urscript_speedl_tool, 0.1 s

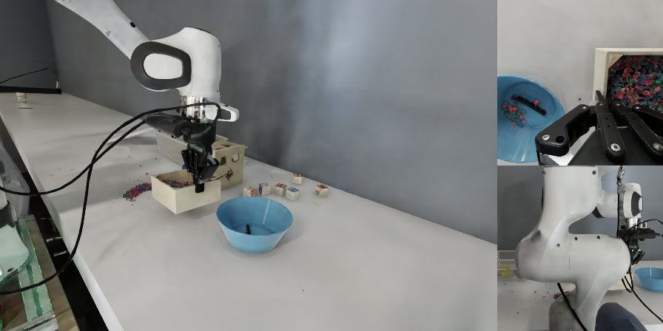R -107 261 572, -1 100 -2, -68 1 73, 6. Camera 359, 2 33 95, 100 -6 0

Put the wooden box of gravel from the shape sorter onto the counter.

speedl(in_tool([0.000, 0.001, 0.069, 0.00, 0.02, -0.02]), a=5)
rq_move(255)
